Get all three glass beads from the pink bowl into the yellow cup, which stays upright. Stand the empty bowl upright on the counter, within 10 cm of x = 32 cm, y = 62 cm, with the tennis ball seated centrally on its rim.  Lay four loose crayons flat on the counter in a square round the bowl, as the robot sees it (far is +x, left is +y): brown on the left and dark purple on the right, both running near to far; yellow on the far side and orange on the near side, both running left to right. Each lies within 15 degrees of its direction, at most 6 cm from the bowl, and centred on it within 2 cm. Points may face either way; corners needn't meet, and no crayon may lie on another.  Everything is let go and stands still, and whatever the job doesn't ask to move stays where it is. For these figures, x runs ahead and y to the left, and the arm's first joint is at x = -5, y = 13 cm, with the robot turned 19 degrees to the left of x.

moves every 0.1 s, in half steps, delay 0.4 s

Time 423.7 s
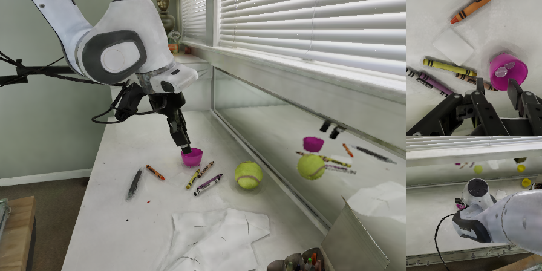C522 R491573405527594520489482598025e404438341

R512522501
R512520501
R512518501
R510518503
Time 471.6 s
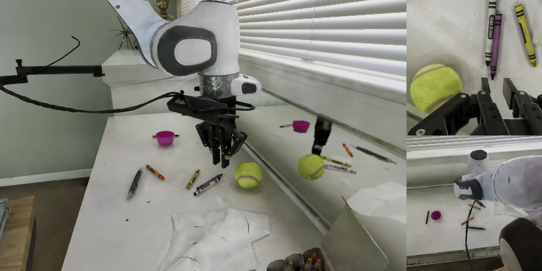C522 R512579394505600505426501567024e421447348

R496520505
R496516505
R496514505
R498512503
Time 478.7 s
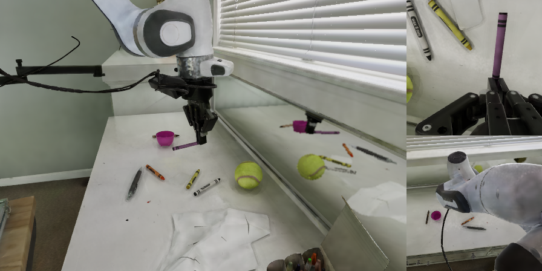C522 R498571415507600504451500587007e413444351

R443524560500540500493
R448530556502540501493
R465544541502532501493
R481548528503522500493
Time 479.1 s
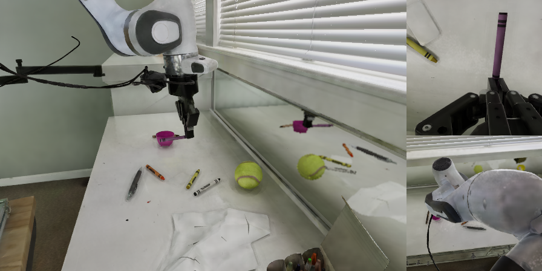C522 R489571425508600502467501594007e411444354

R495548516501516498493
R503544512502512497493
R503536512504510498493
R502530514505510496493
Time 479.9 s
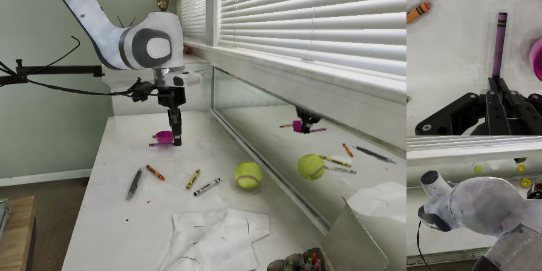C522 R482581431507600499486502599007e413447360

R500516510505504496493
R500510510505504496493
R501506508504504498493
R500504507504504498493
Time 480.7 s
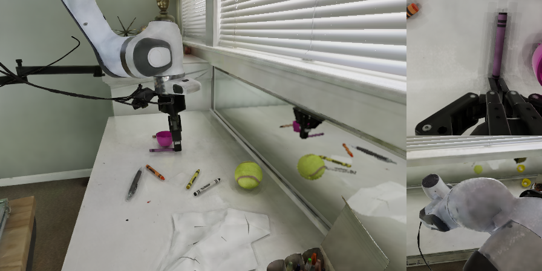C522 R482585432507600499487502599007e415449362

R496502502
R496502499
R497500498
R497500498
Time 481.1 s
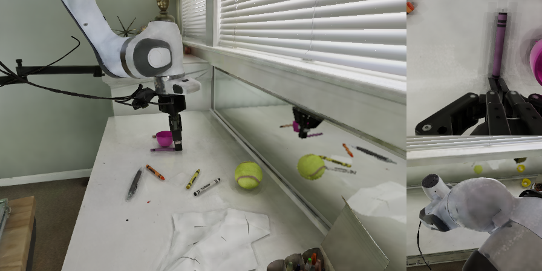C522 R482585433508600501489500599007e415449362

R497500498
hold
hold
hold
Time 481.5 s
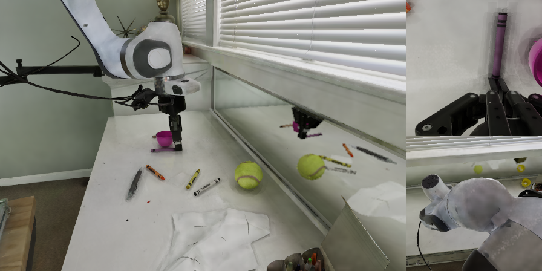C522 R482586433508600501489500599007e415449363

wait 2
R498496499500500500514
R498496499500500500510
R500496497500500500509
R501496498
R501496498
hold
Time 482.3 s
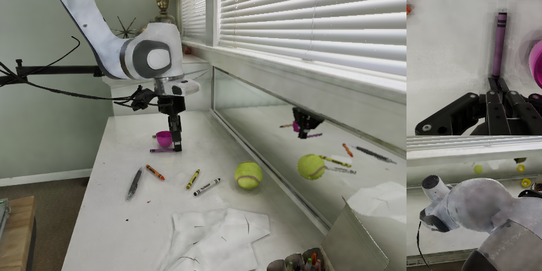C522 R482586433508600501489500599016e415449363

hold
hold
hold
hold
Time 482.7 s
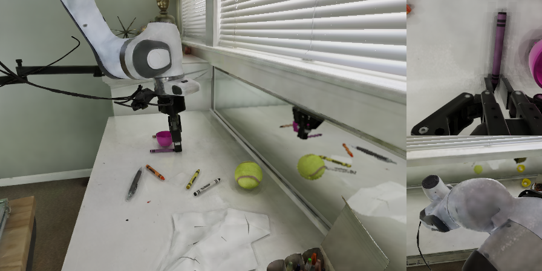C522 R482586433508600501489500599017e415449362

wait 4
R498472499500506500500
R498442496499512502500
R495424486499526502500
R489414477499540504500
R485420464499548504500
R478432449500552507500
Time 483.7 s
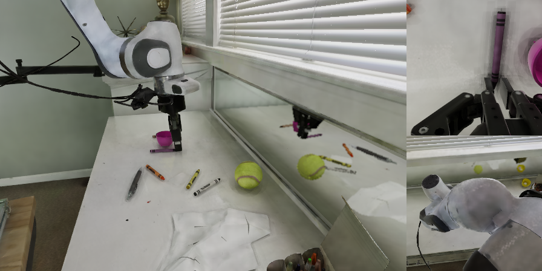C522 R482584433509600501491500600017e414448361

R471446439500554507500
R467456433501556508500
R461464431504556508500
R460468430504556508500
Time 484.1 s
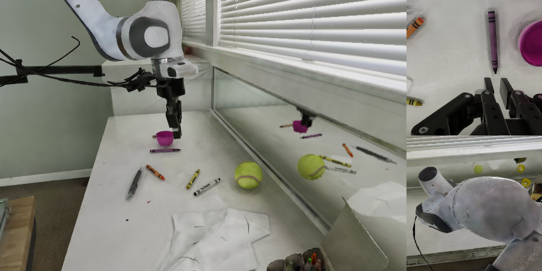C522 R482572429508600499511500599017e409444355

R458470429506556509500
R458470429506556509500
R460472433507554508500
R464474441507548508500
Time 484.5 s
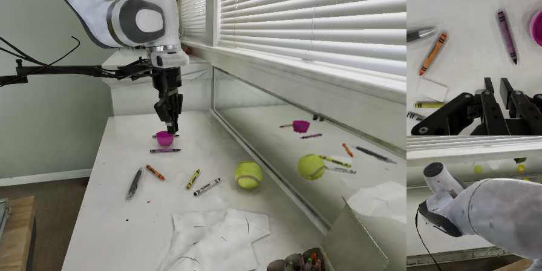C522 R479566419506600497537500593017e403440347

R467478451507542508500
R475484469507530508500
R479486477505524506500
R480490483505522506500
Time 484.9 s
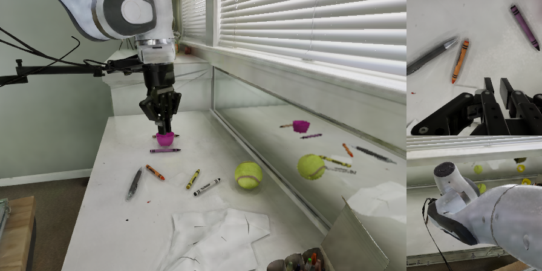C522 R475562409504600497560500580017e398437340

R484490485505520506500
R485490486505518506500
R485490486505518506500
R487490488505518506500
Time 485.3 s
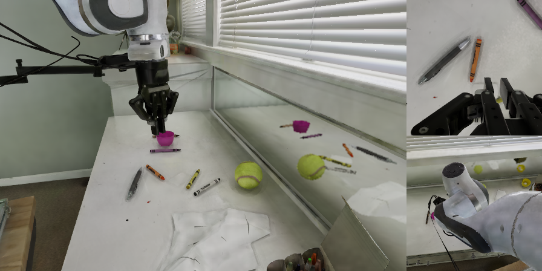C522 R472560403503600498569499572017e394436335

R487490488505518506500
R488490493505514506500
R490492497505510506500
R490494503505506506500
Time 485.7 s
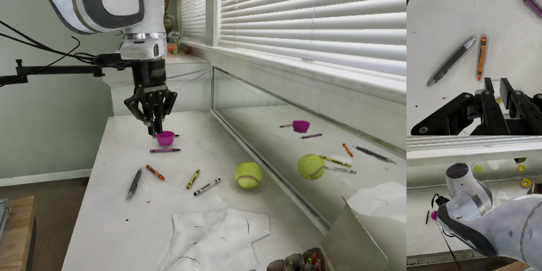C522 R471560400503600498575499567017e392435332

R494496505504506505500
R494496508504504505500
R494498508504504505500
R495496506504504505500
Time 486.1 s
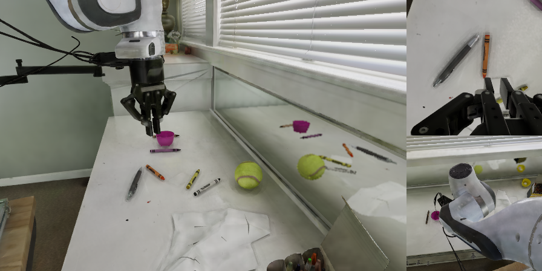C522 R470559398502600499577499564017e390435331

R498496506
R501496506
R501498506
R501498506
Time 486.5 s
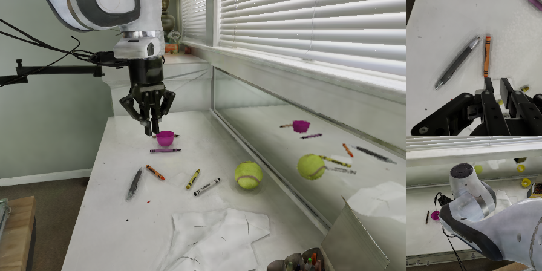C522 R470559399501600500579500562017e390435330

R502500504
hold
hold
hold
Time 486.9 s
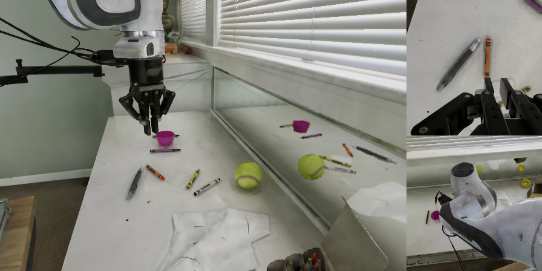C522 R469558399500600500579500561017e390435330

hold
hold
hold
hold
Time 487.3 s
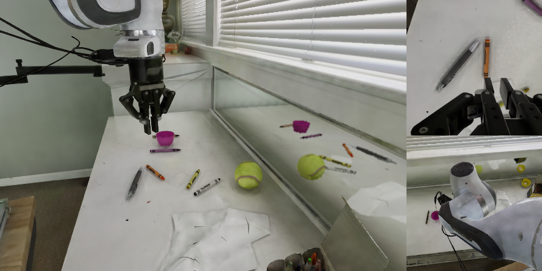C522 R469558399500600501579500561017e390435330

hold
hold
hold
hold
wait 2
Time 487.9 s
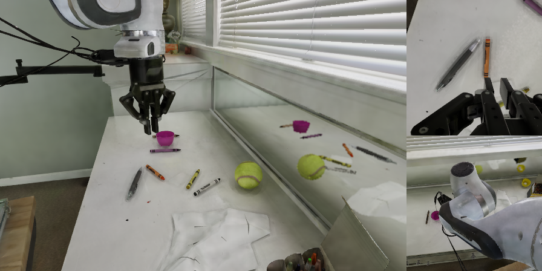C522 R469558399500600500579500562017e390435330

hold
R501528498500500500507
R501556498500498500507
R504584498500498500506
R504600498
R504600498
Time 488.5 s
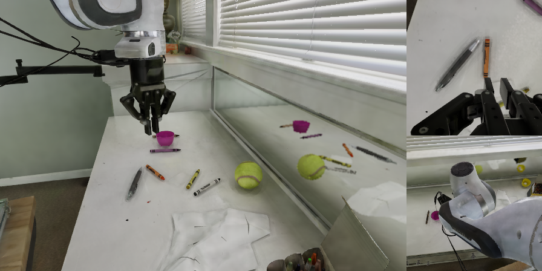C522 R469559399499600500579500562018e392435332

R502576497
R503560500
R503548500
R501542498
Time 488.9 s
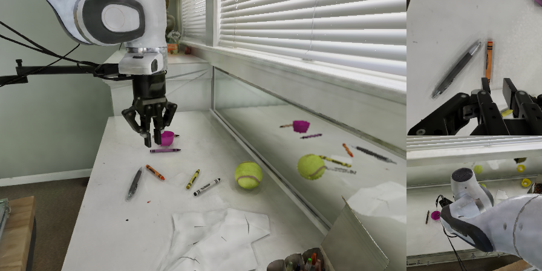C522 R470570399498600499578502562024e396436336

R500538497
R500534497
R500528497
R498526499
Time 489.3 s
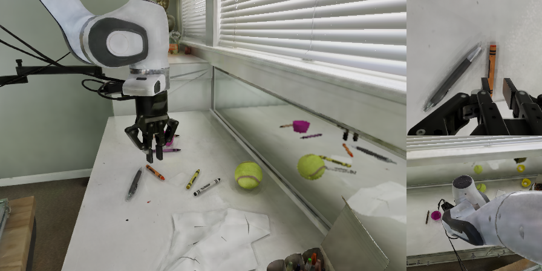C522 R470578399498600499578502562024e401438342

R498520499
R498520499
R497520498
R497516498
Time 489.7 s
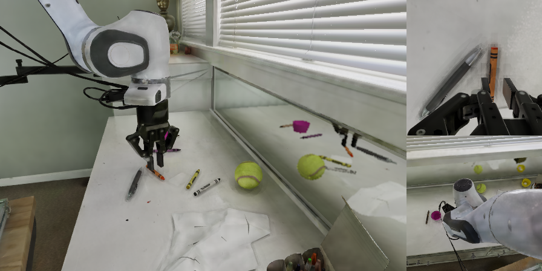C522 R470583399498600499578502562024e404439344

R497510498
R497506498
R497502498
hold
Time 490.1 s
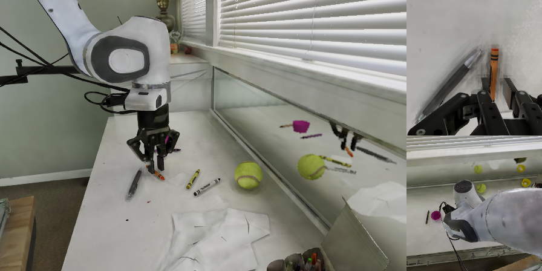C522 R470585399498600499578502562024e405440346

hold
R497502498
R497500498
R497498498
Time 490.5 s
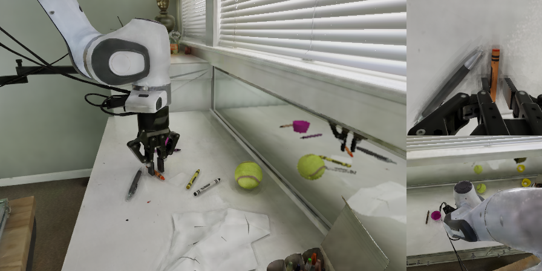C522 R470586399498600499578502562024e405440346

R498496499
R498496499
R498496499
R497496500
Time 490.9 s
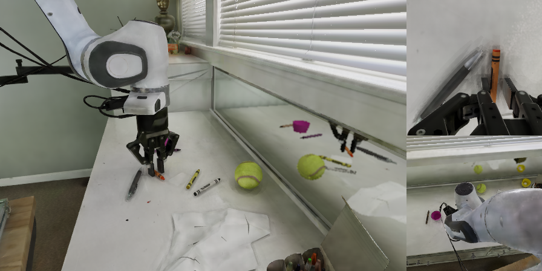C522 R470586399499600500578501562024e405440346

R497496500
R497496500
R497496500
R499498502
hold
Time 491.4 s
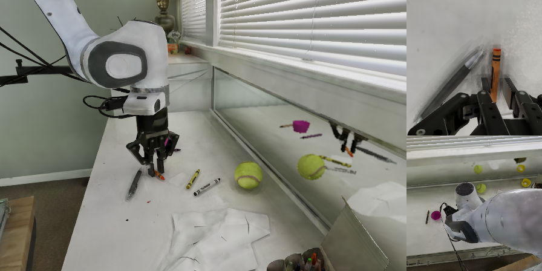C522 R470586399499600500578500562024e405440346

hold
hold
hold
R500502500500500500476
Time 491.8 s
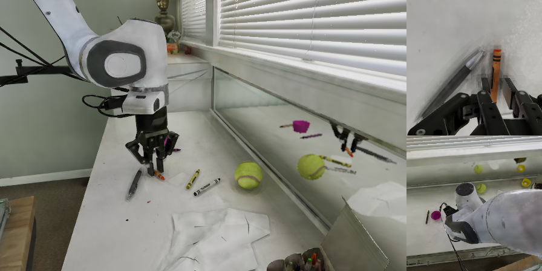C522 R470586399500600500578500562024e405439346

R500502500500500500476
R500502500500500500479
R500502500500500500489
R500502500500500500493
R500500500500500500493
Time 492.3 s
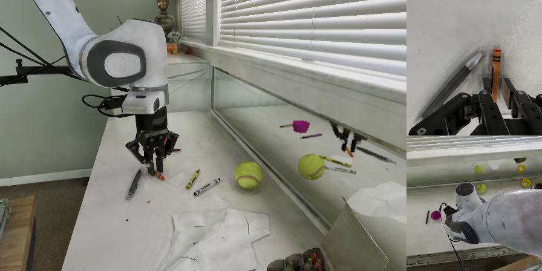C522 R470586399500600500578500562011e405439346

R500500500500500500493
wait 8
R500476500
R500452500
R500418500
R498390499
R500406497
R499434494
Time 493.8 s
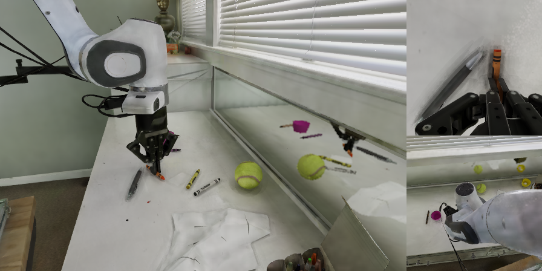C522 R470585399500600501578500562007e403439344

R500466490
R501490488493502500493
R501500488493502500493
R501502488493500500493
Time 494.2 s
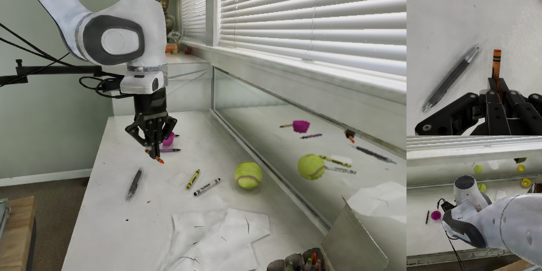C522 R470572400500600503578498562008e398437339

R502500491493502500493
R504500495
hold
R505498504
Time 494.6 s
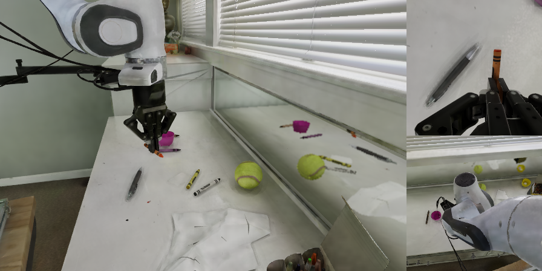C522 R470571400500600502578499563008e396436337

R504498505
R504498505
R503500502
hold
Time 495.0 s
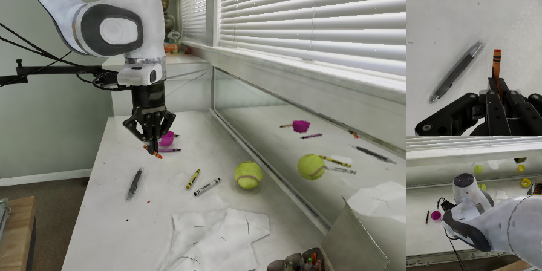C522 R470571398500600500579500562008e396436337

hold
hold
hold
hold
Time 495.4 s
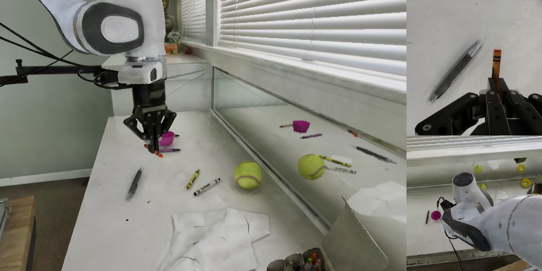C522 R470571399500600500579500562008e396436337

hold
hold
hold
R491498528503508500493
R482498558503518500493
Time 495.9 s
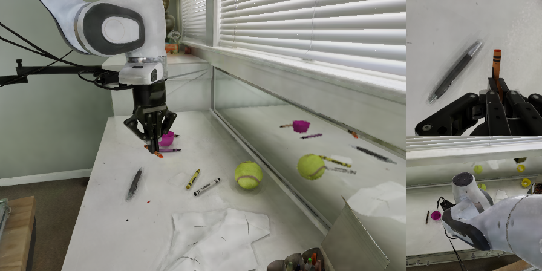C522 R470571399500600499579501562008e397436337

R483498557502516501493
R475500574502520501493
R472502581502526501493
R471502586500528503493
R467502595500530503493
R466502599500532503493
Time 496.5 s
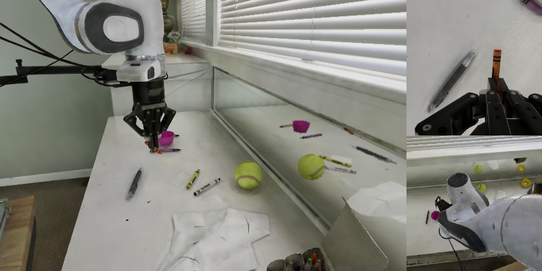C522 R468570405501600500583500556008e397437339

R468502593502530504493
R467504595502530504493
R469506596502532504493
R469506592502532504493
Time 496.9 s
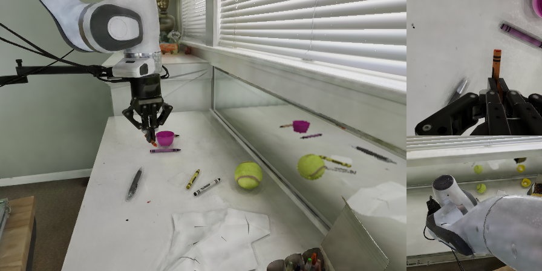C522 R464570418501600500590499544008e399438344

R469520592502532504493
R470532587500532503493
R473540580500530503493
R480534560500522503493
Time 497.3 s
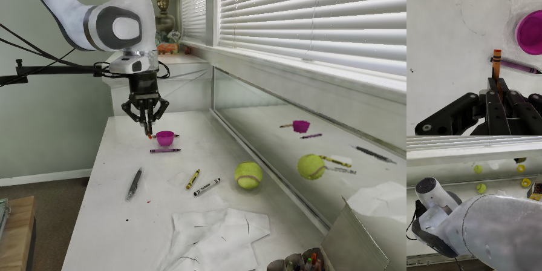C522 R460570431502600500595499531008e401440350

R490540540500514503493
R497540525502510501493
R500540517503508500493
R498536516506506499493
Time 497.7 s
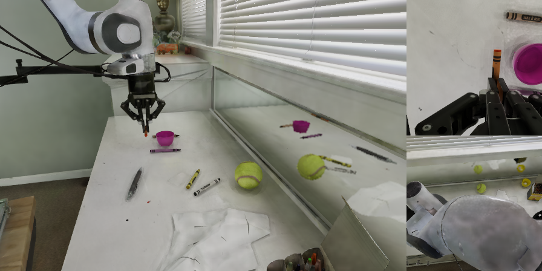C522 R456574441501600499599500517008e404443357

R499532514506506499493
R499526514506504499493
R499522514506504499493
R499518514506504499493
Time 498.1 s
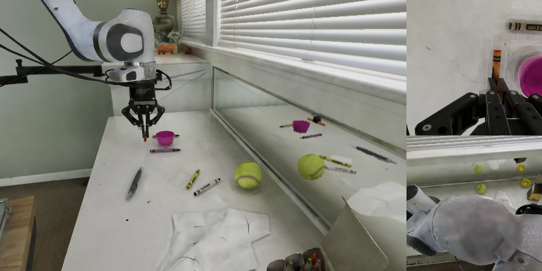C522 R456580443500600498599501513008e406445361

R499516514506504499493
R498518513
R498514513
R498510513
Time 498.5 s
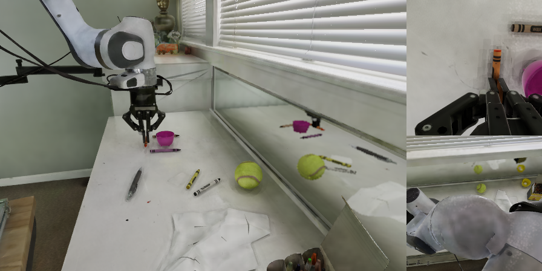C522 R456584443499600498599501512008e407447363

R498504513
R498502513
R497502510
R498502506
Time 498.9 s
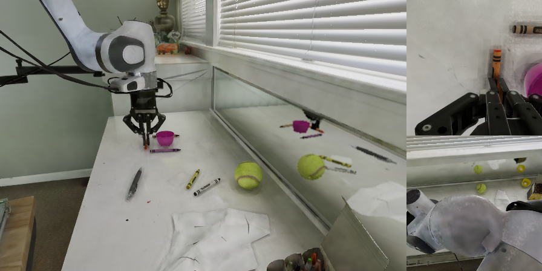C522 R456586443499600498599501512008e408447364

hold
hold
hold
hold
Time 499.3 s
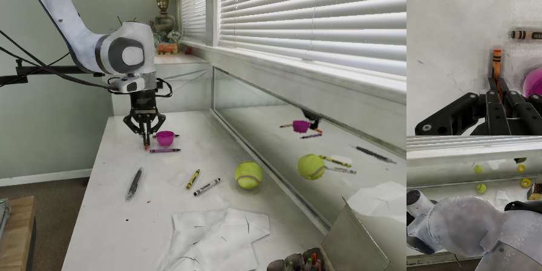C522 R456586445500600500599500511008e408448365

hold
R500500497500498500514
R500500497500498500510
R498500496500498500509
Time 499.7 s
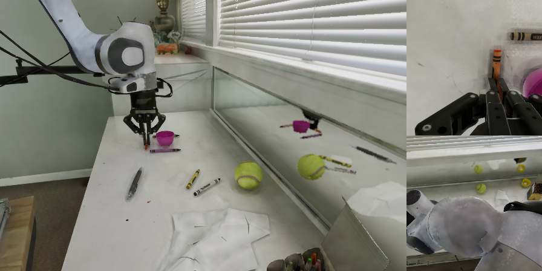C522 R456586445500600500599500510008e408448365

hold
hold
hold
hold
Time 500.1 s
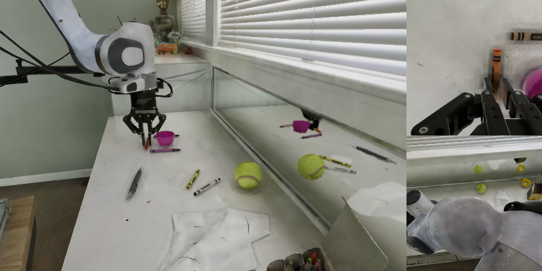C522 R456586445500600501599500510019e408448365

hold
hold
hold
hold
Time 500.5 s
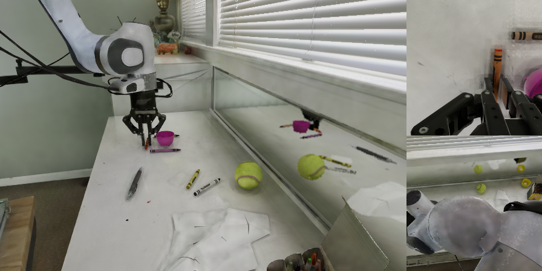C522 R456586445500600500599500511017e408448365

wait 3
R501464498500502500500
R502432497500504500500
R521404475500512500500
R537386450497520500500
R550402430496522502500
R555426419496524502500
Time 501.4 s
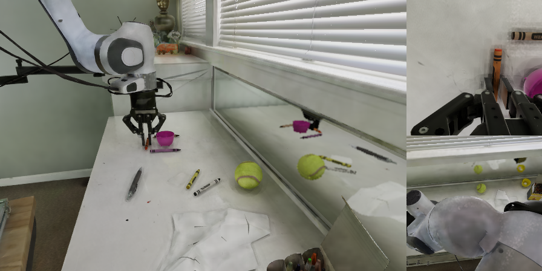C522 R456584445500600501599499511017e407446363

R552452417495522504500
R552472417495522504500
R552480419496520505500
R553482422496520505500
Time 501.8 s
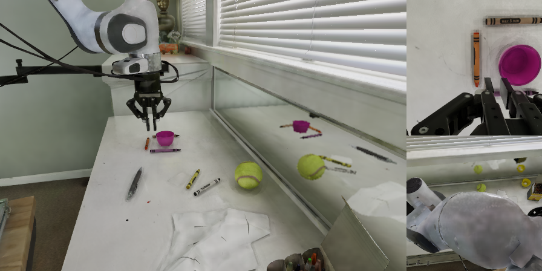C522 R464569439502600502600498503017e404442356

R553482422498518503500
R554478423498518503500
R554478423498516503500
R554476423496516505500
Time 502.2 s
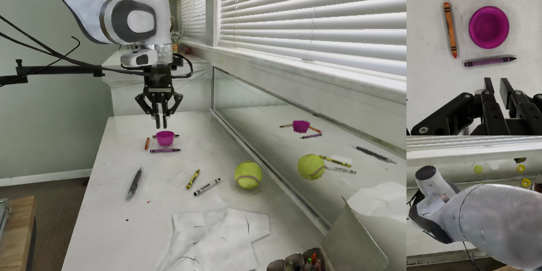C522 R473566427501600501600499493017e403440350

R554476423496516505500
R551478428496516505500
R538482449498512503500
R533484459498510503500
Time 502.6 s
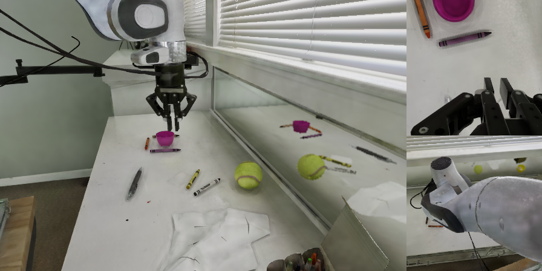C522 R483563417502600501599498484017e404439346

R527484467499510504500
R525486469498508506500
R524486471496508505500
R523486475496506505500
